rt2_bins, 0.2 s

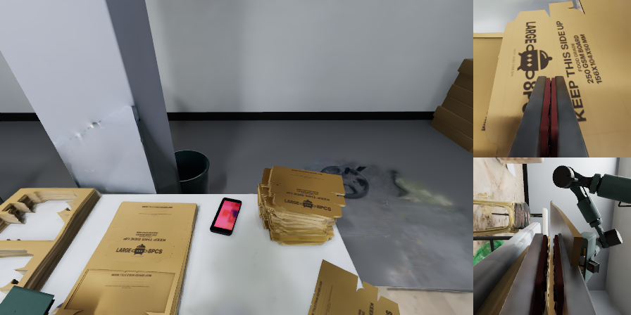R 217 136 83, -19 98 0, 1 0 100, 3. L 343 328 122, 3 -81 -58, -100 -4 1, 0. Base. Camera 204 -1 682, 81 0 -58, 0 -100 0

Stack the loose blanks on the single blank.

0 126 97 148 128 128 128 255 132 154 155 118 128 126 255 128 128 128
